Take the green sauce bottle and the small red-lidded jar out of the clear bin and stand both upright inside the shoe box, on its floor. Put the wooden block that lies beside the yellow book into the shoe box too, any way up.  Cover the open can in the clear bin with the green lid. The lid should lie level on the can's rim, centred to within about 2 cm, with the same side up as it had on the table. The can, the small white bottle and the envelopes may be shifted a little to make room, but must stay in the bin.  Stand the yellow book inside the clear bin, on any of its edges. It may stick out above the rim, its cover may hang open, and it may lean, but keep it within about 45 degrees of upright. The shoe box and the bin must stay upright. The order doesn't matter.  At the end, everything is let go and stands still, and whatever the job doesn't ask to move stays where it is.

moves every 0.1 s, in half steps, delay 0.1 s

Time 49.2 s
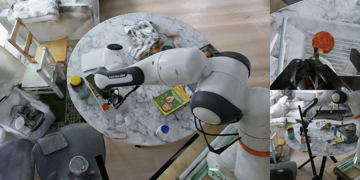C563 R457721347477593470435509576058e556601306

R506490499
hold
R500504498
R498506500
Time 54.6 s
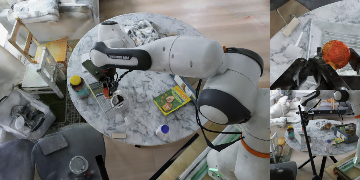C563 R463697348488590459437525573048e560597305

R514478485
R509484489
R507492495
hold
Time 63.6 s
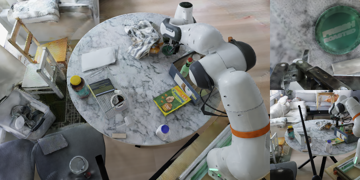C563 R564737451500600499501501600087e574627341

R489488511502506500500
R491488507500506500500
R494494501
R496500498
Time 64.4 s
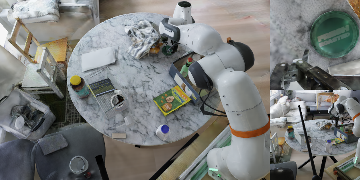C563 R562737453500600500504500600087e574628341

hold
hold
hold
R498514502
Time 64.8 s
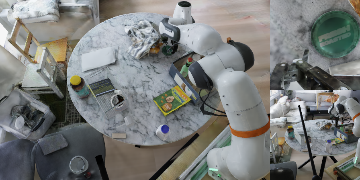C563 R562737452500600499504501600087e574629341

R496530504
R493538505
R493542505
R495536508
R495528510
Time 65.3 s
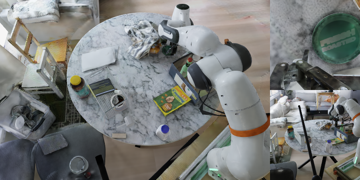C563 R562742452501600498503502600087e574631342

R497518512
R497514508
R497514506
R499514506
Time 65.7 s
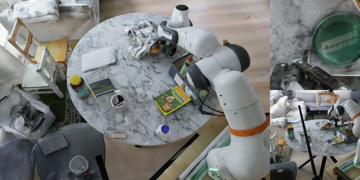C563 R561743452501600498503502600087e574633343

R499514506504500502493
R500512504504500502493
R500514502502500500491
R498516498
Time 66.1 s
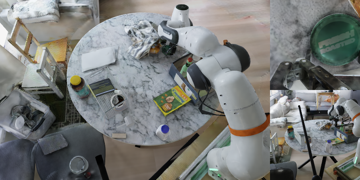C563 R561742454500600499503501600080e574633343

R498516496500500500460
R501518494500500500460
R501520492500500500460
R503520486498500500460
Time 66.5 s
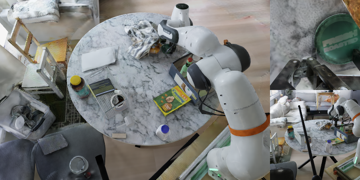C563 R561741455500600500503500600060e574633343

R505524486498500500460
R506526484498500500460
R508528483498502500464
R508530483496500500473
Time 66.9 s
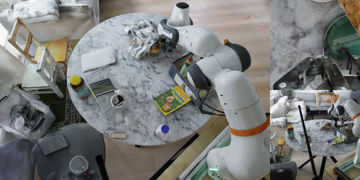C563 R560739455500600501503499600022e574632343

R508532483496502500482
R508532483496500500492
R508530483
R508530483
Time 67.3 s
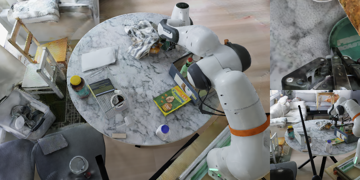C563 R560740455499600501503499600000e574632343

R508530483
R508530483
R508530483
R508530483
R508530483
R508510483
R508490483
R524466482
R538442482
R552428481
R558416480
R543424476
R527438475
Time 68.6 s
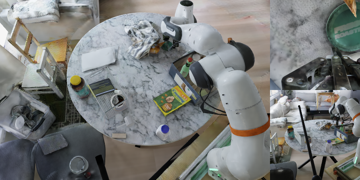C563 R566736456500600501506499600000e576630342

R513452473496494500500
R509462475496494498500
R507466475496494498500
R506466477496494498500
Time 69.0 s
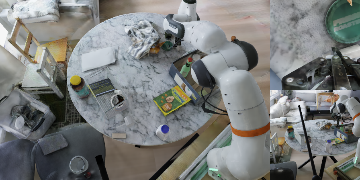C563 R568733456500600501506499600000e577627342

R504466478498494500500
R504472484
R505482490
R505494494
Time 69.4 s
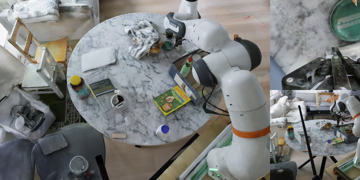C563 R568729453500600500503500600000e577624340

R502504500
R502508504
R499508506
R499506508
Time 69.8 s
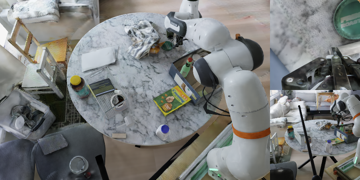C563 R569728452499600499503501600000e577622339

R499504510
R499504510
R499504510
R499504510
R499504510
R496506522502500498540
R491510531502500498540
R488512539500500498540
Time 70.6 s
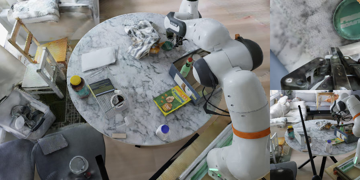C563 R568728452500600500503500600007e576623340

R486514543500500500540
R488514543498502500540
R490514541496504502540
R488516539496504502540
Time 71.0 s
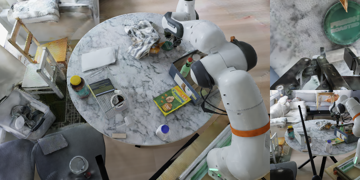C563 R566730458501600501500499600042e576629342

R486518539496504504540
R487526531498506504533
R490534523498506504524
R493538513498508504515
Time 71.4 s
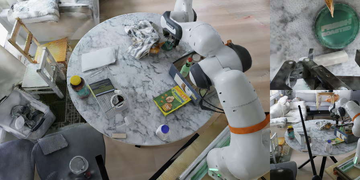C563 R565733462502600501498499600077e578638346

R493538507496508504506
R494538503496508504500
R494536503497508506500
R492530501497508506500
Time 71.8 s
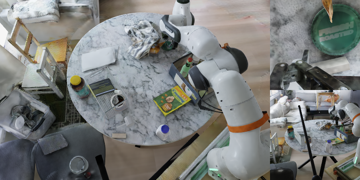C563 R565739463502600501498499600088e579644347

R488526503497508506500
R481516506499508506500
R477510508499508506500
R481504506499508506500
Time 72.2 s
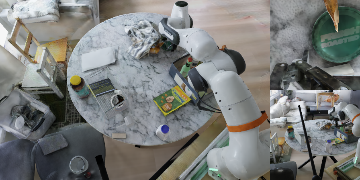C563 R563744463503600500498500600088e579647348

R487500505499508506500
R494498503497508506500
R496496502497508506500
R496496502497508506500
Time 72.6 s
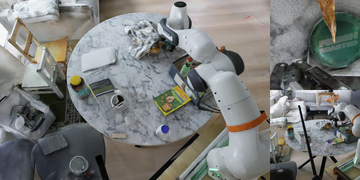C563 R562744463502600501498499600088e579649348

R496498500497508506500
R498498500498506504500
hold
hold
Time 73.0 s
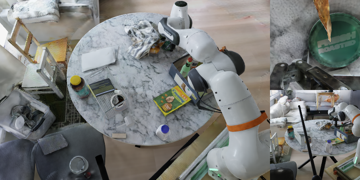C563 R562744464501600500501500600088e580649348

hold
hold
hold
hold
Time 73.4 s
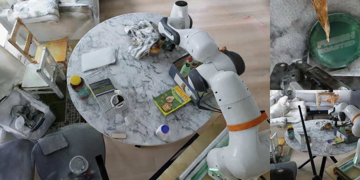C563 R561744464500600500502500600088e581650348

hold
hold
R498502498
R496504498
R496504498
R496504500
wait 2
R498500500
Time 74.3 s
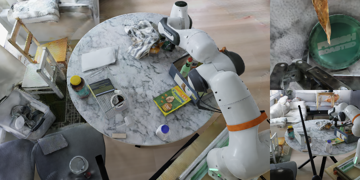C563 R561744464500600500502500600088e581650348

hold
R498498500500500500493
R500498500500500500493
R500498498500500500491
R502496496500500500494
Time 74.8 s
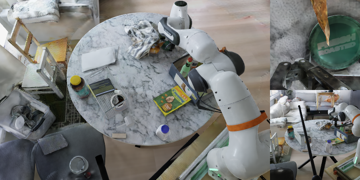C563 R561744464500600500501500600082e581650348

R502496496500500500460
R502496496500500500460
R502496496500500500460
R502496496
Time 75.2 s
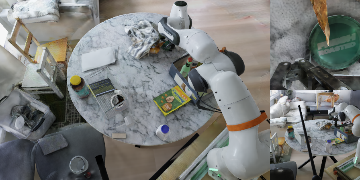C563 R561744464500600500501500600082e580650348

R502496496
R502496496
R502496496
R500494498
R500496498
R502474500
R504452502
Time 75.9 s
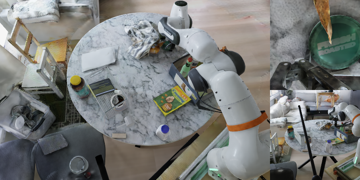C563 R561743463500600499502501600082e580648348

R523430492
R540416480
R554420465
R561428458
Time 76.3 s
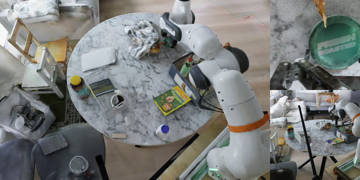C563 R564734463500600500503500600082e580641347

R544454462
R525478472
R510496483
R503506494
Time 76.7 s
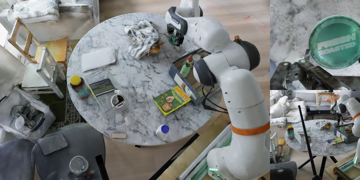C563 R570726459499600499504501600082e579629343

R502506500
R503504506502494498490
R505500507
R505498507
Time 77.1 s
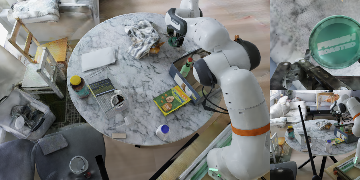C563 R570727457499600499502501600082e579628343

R503498506
R502498504
hold
hold
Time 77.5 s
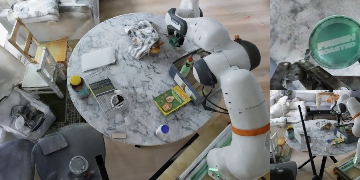C563 R570727458500600500501500600082e579627343

hold
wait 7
R495480485
R489456469
R476416439
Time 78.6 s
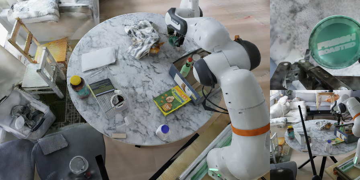C563 R570726458500600500501500600082e579626342

R463384408498498500490
R438374377496478500490
R419378351496460502490
R398412337494428501490
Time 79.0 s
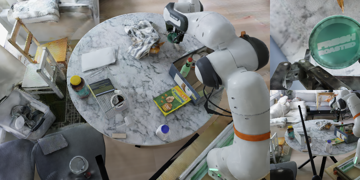C563 R564711452501600502494498600082e576615335

R387444331494404501490
R378472337496386502490
R373486344498376504490
R373490350498372504490
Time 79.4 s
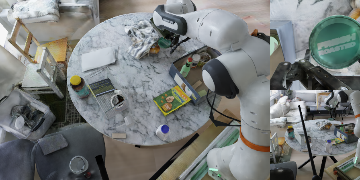C563 R544700432502600500448501586082e574599321

R374486354498370502490
R376484356500372502490
R376484358500372504490
R378492355498378504490
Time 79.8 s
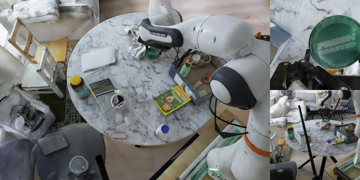C563 R522698412501600499406502534082e573593311

R383496353496382502490
R384502353496386502490
R386506356496388502490
R386506356494390501490
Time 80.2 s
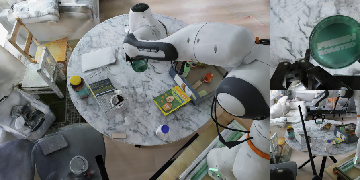C563 R501697390501600497404500473082e572590305

R388506358494390499490
R388504358494390499490
R388504360494390497490
R393510370494398497490
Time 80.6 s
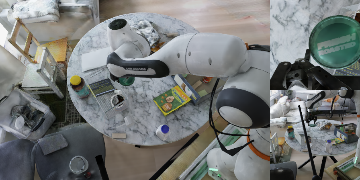C563 R481697368502600496434498425082e568590300

R395518385492404495490
R425548426494432495490
R454572463496458496490
R481566494496480496490
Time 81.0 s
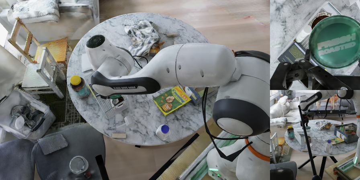C563 R466699350504600495473496404082e563592298

R491548509498490498490
R491524511
R491510511
R491504509
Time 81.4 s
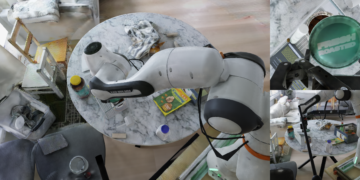C563 R466705349506600494479495402082e560595299

R493506507
R495508506
R496510504
R496508502
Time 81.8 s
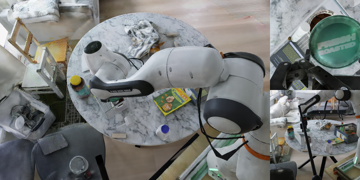C563 R465705350506600494479495402082e560595300

R496504500
hold
hold
hold
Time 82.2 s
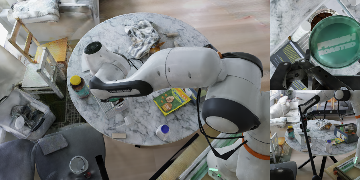C563 R465706350506600494479495402082e559595300

hold
hold
hold
hold
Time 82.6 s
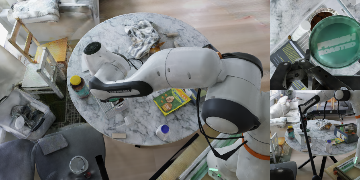C563 R464706350506600494480496402082e559596300

hold
R502518498
R502536498
R502554498
R502566498
R502570498
R502570496
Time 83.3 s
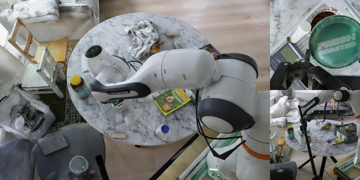C563 R464713350506600494479496402082e557598301

R504564496500502502490
R506560497
R512546497
R515536495
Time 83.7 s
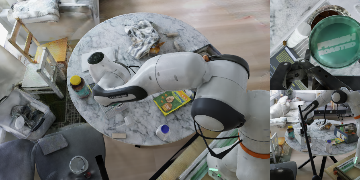C563 R464722350506600494479495402082e555601303

R515522495
R512512497
R510506497
R508502497
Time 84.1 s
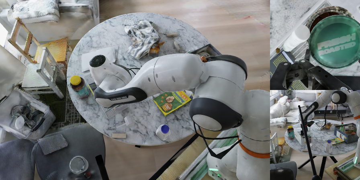C563 R465725350506600494479496402082e554602303

R508502497
R508502497
R506502497
R506498497
R504496496
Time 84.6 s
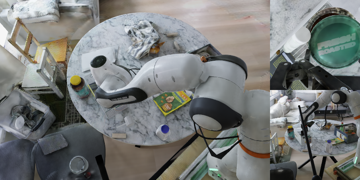C563 R466726350505600494479496402082e554602303

R504496496
R504496496
R502496496
R502496498
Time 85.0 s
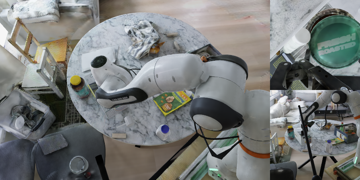C563 R466726350505600495479496402082e554601303

R500496498
hold
hold
hold
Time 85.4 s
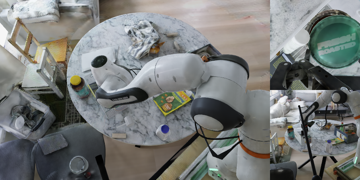C563 R466726349505600494479496402082e554601303

hold
hold
R500500500500500500514
R500500500500500500506
R498500500500500500506
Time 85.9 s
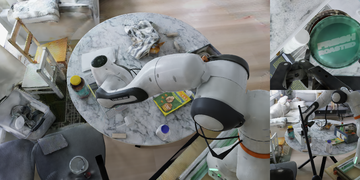C563 R466726349505600494478495402084e555601303

hold
R494478499
R490456501
R492416501
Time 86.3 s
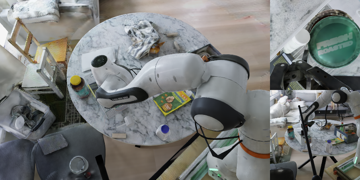C563 R466725350505600494478496402088e555600302

R494384499
R498378498
R498384496
R501426494
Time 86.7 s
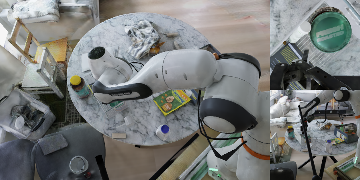C563 R465710350503600495479496402088e559596300

R500464496496500496500
R500492496497500494500
R500506498497500494500
R498506498496500496500
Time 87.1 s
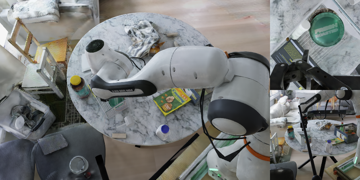C563 R465703350503600495479496402088e562593298

R498506500
R496506502
R494504503
R492504503
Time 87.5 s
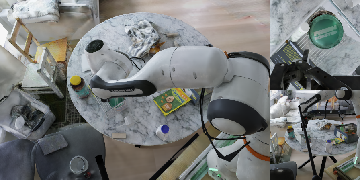C563 R466703349505600494479495402088e561593299

R494502503
R496500502
hold
hold
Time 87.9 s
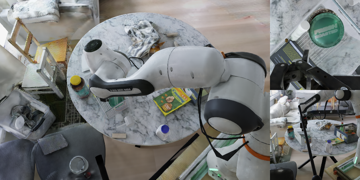C563 R465704350505600494478495402088e560594299

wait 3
R530492497
R557486498
R609476495500508500500
R652466492500518500500
